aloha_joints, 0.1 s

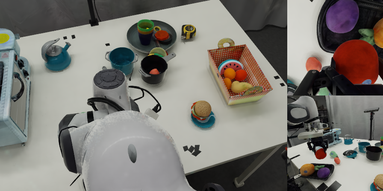R joints 4 -12 -8 -155 -1 146 -45, 404 -26 141, 2 2 -100, -66 75 0, 69. Camera 38 -3 926, 55 -16 -82, -28 -96 0
[0.069, -0.207, -0.148, -2.710, -0.011, 2.541, -0.787, 0.78]

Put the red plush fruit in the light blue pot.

[0.066, -0.116, -0.171, -2.536, -0.025, 2.505, -0.932, 0.32]
